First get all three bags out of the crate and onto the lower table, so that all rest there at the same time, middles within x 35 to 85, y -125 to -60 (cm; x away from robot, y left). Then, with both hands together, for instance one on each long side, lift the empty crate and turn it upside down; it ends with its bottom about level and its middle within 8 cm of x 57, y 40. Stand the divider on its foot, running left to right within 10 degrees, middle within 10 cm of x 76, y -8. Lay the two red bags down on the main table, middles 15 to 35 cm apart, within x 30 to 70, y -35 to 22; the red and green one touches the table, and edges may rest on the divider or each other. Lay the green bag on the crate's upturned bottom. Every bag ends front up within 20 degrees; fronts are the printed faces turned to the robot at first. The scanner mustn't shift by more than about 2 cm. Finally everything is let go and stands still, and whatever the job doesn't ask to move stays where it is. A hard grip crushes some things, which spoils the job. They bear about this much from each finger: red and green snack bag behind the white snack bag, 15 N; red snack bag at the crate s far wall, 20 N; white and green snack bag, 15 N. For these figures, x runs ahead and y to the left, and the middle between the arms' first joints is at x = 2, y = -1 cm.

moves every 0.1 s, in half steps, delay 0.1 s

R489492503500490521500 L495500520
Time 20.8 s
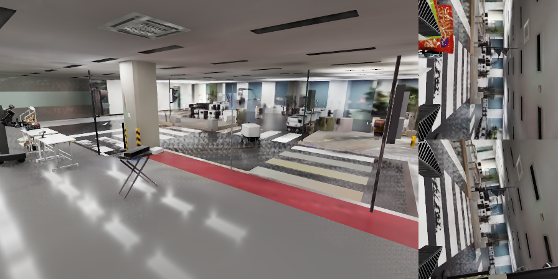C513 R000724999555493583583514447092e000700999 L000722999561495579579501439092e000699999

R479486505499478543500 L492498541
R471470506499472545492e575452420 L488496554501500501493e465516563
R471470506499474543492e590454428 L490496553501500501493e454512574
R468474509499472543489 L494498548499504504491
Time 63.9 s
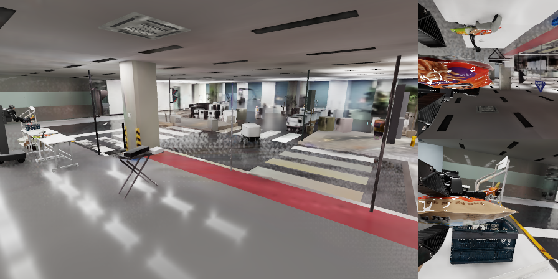C513 R000712999443522579526596492042e000688999 L000716999586500449499400500068e000697999

hold
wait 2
R510498492 L486502509
R519496488 L471502517
R550490472 L445494534
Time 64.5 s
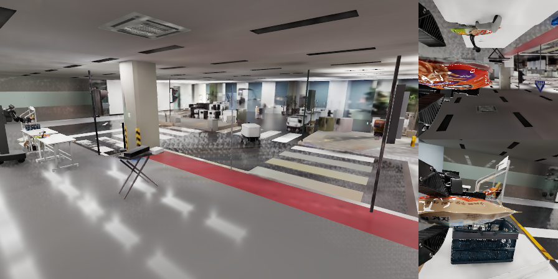C513 R000711999443522579526596492042e000686999 L000716999586499449499400500069e000696999

R573484458 L426488543e459452525
R597504432 L456512522511496521500e444446517
R603524407 L492540488522494541500
R610538397498512496500 L501542463523494543495
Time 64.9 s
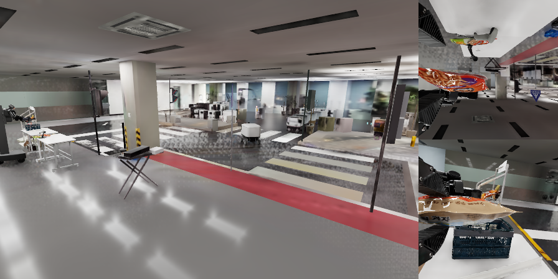C513 R000710999442521579526596494042e000677999 L000717999587512453510401494069e000688999

R610534397500522494500 L500542465523494543495
R588532412501530496500e471434425 L501540463522494541492
R559526435498528496500e454480437 L501520472512498522494
R564528420500536494500 L501520469514498523500
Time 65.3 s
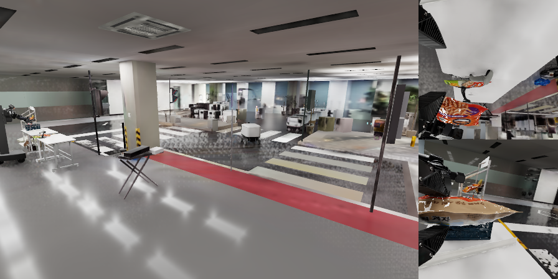C513 R000716999457521588528596491042e000666999 L000725999582544462539410480063e000680999

R596524403507550490500 L500538476522492539495
R608530390508556491500 L504532463522494541500
R607524394508556491500 L504534463520494540494
R605526393507556490500 L508530464522494539500
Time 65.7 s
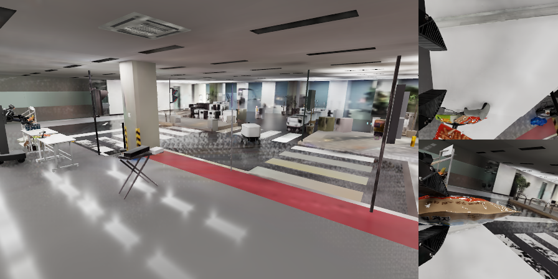C513 R000722999490519598530594484042e000673999 L000733999567570476564429471057e000680999

R604536392507556490500 L507532466523494540495
R601544392507556490500 L508528464523494540500
R594554393507556490500 L508530464522494539500
R588560397509554490500 L511532464522494539500
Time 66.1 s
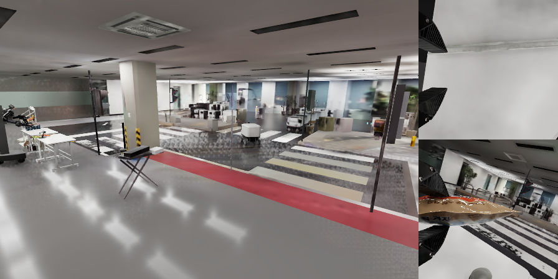C513 R000730999531514594530593476042e000680999 L000741999542591495585459466053e000689999

R584570401509554490500 L510534466522494541500
R583578403508554491500 L508534464522494541500e632408614
R578582406508554491500 L499530483523496537500e635372619
R578584406508554491500 L488532492523498534500e637376590
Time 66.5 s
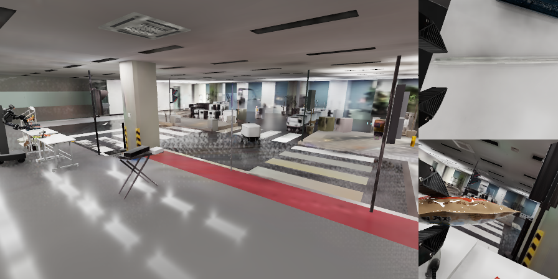C513 R000746999570504572526592469042e000695999 L000748999515598508594488468052e000687999

R576586407509554490500 L486522506518498522500e592410554
R576586407508554488500 L489510515510502509500e538450524
R560570428507544493500 L493504505
R546552450506532497500
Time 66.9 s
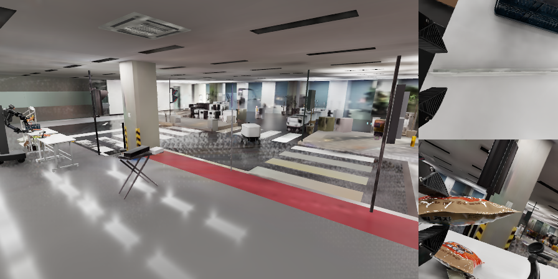C513 R000761999589496545521592466042e000706999 L000750999506599516595500468052e000674999

R526524475503516497500 Le510482507
R510506492 Le510482507
hold
hold
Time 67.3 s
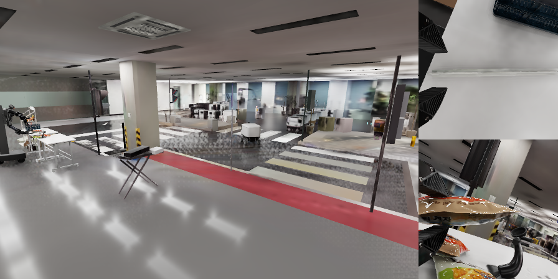C513 R000766999593494536519592466042e000710999 L000750999506598516595500467052e000671999

hold
hold
hold
hold
hold
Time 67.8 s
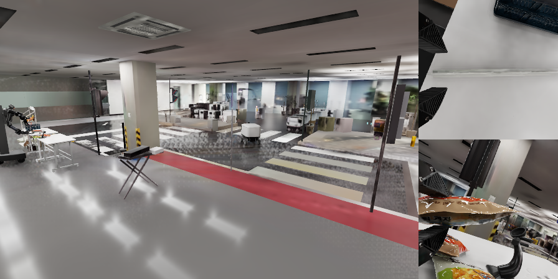C513 R000766999593494536519592465042e000710999 L000750999505599516595500467052e000672999

hold
R504542501496496510500 L509546502500498500500
R509586502494492519500 L516592503500496500500
R506596503492494520500 L503620511
R503588503491500519500 L499622518
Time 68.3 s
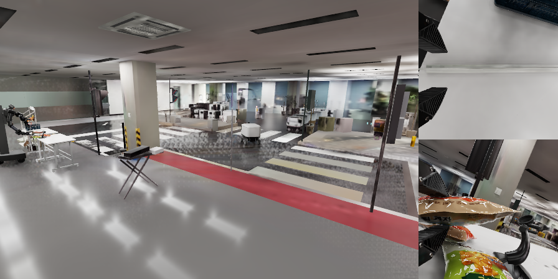C513 R000779999592504539511592462042e000710999 L000765999507598516595499468052e000676999

R496568507494500516500 L497606521500498503494
R493550510495500514500 L495592517500498503494
R493532507496500510500 L498566514501498501487
R492520506 L496548510501500501488
